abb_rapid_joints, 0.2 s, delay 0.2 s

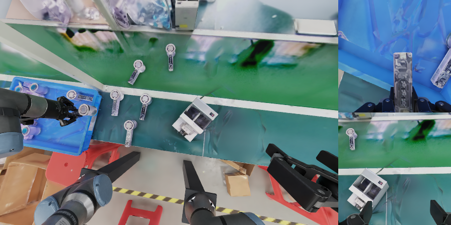R joints -71 -54 -112 -77 82 16, 379 -352 418, 47 1 -88, 1 -100 0, 88. L joints -59 -81 -129 -60 90 -83, 387 374 123, 0 1 -100, 92 40 0, 26. Camera 387 -126 654, 13 8 -99, 15 -99 -7
T_ROB_R: MoveAbsJ [-71.2,-54.0,-111.7,-77.0,81.9,15.8], vmax, fine, tool0;
T_ROB_R: g_MoveTo 87.6;
T_ROB_L: MoveAbsJ [-59.4,-80.7,-129.3,-60.0,90.2,-83.5], vmax, fine, tool0;
T_ROB_L: g_MoveTo 26.1;

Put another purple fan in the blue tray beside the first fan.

T_ROB_L: MoveAbsJ [-53.6,-88.8,-123.6,-57.5,90.2,-56.1], vmax, fine, tool0;
T_ROB_L: g_MoveTo 0.0;
